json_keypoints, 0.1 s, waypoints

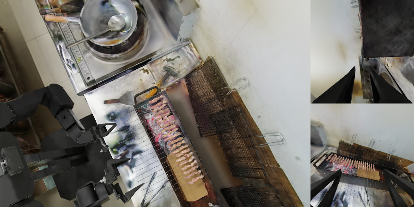R 428 -226 534, 94 -2 -33, 8 -95 29, 99. L 390 2 258, 100 -2 1, 1 7 -100, 33. Camera 561 -148 1289, 7 15 -99, 89 -45 -1
{"right": {"points": [315.0, -223.3, 573.7, 423.4, -168.9, 516.7, 433.2, -282.6, 551.7]}, "left": {"points": [270.1, 4.1, 256.9, 390.2, 3.5, 231.2, 389.9, -0.1, 284.0]}}

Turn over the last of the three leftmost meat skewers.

{"left": {"points": [268.2, -9.2, 253.2, 388.3, -9.2, 226.5, 388.1, -12.4, 280.7]}}
